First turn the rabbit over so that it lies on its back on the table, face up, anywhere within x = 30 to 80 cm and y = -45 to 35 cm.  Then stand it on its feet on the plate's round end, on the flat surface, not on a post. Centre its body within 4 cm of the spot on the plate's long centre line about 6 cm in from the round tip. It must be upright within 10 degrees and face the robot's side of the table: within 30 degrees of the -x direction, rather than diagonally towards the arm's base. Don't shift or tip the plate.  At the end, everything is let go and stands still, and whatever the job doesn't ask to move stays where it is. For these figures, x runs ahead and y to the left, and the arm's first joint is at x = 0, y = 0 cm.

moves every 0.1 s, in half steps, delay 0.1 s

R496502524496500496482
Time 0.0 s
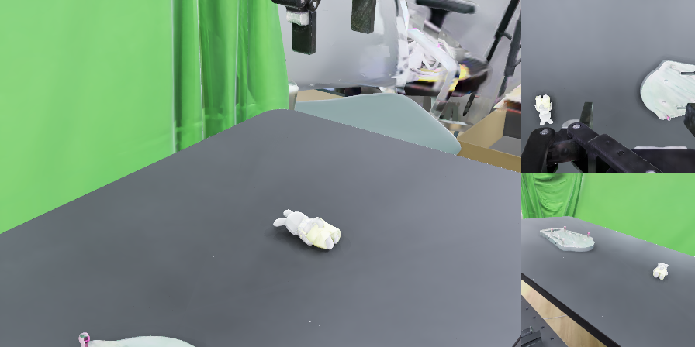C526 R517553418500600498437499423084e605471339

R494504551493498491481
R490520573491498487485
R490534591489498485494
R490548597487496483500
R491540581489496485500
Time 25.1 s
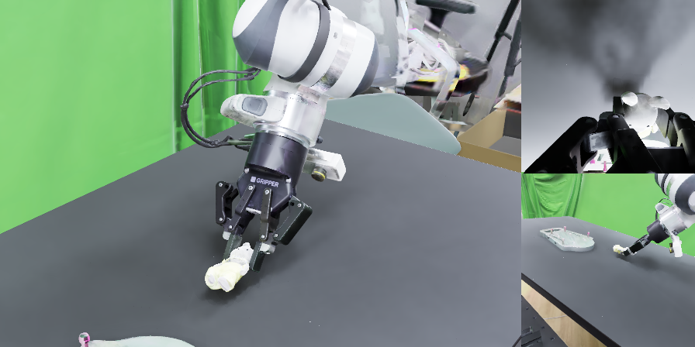C526 R493637456469578445586497449032e570504425

R499518510493498511490
R499514512497498508490
R501508512497498508490
R501502510499498506490
R501500510499498506490
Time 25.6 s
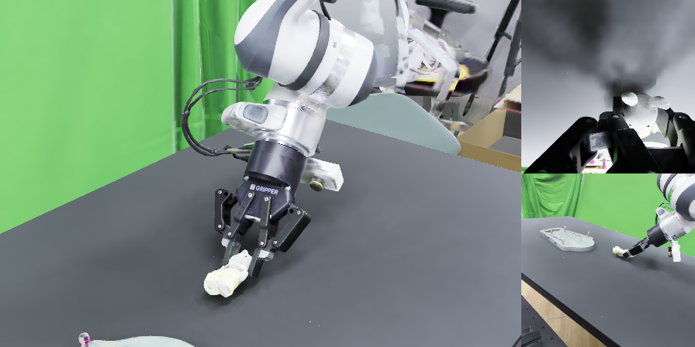C526 R493639457469575442586497449032e570508427

R503502510
R503502508
R502504504
hold
hold
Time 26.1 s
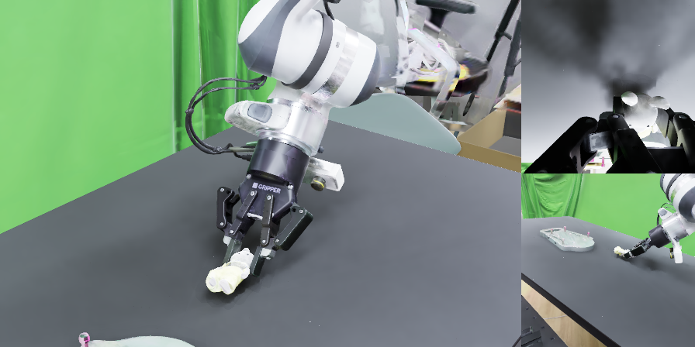C526 R493639458467574442587499450032e571509427

hold
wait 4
R502504500
R502510500
R502514500
R502514500502502500533
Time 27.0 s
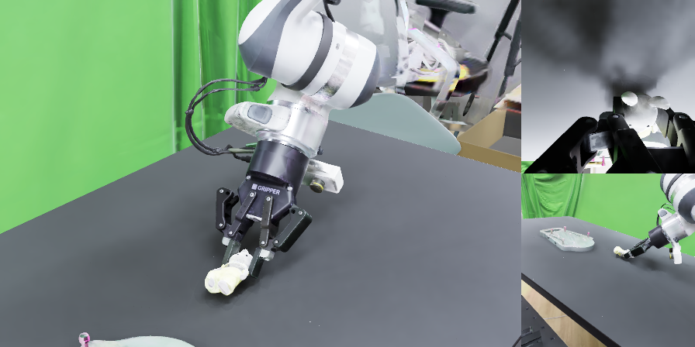C526 R493639457467574442587500450032e571509428

R502512502502502500533
R500510504502502500533
R501508506502500500525
R502508506502500500517
R502508506502500500508
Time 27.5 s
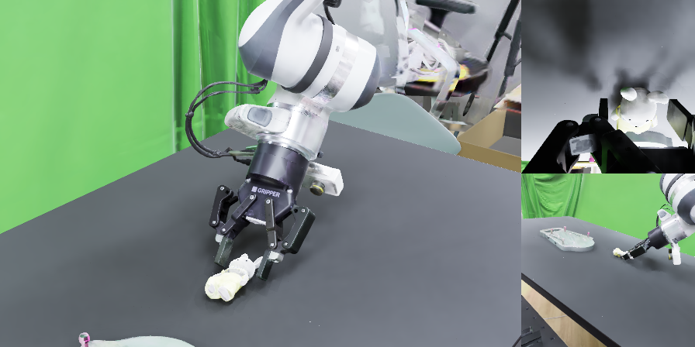C526 R493640457467574441587499450061e571509428

R502508504
R502508504
R502506504
R500506504
R500504504
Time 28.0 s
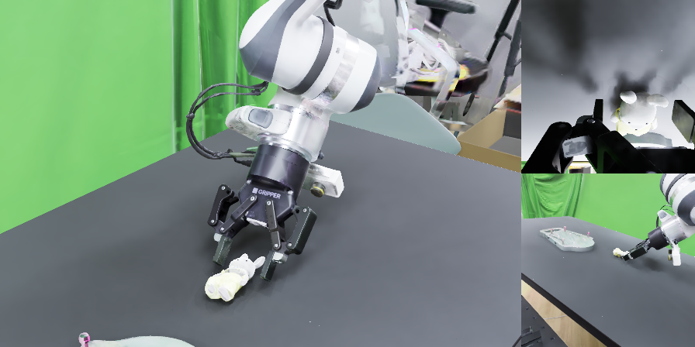C526 R493640457466574441587500450065e571510428

hold
hold
hold
hold
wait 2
R500500498502500498460
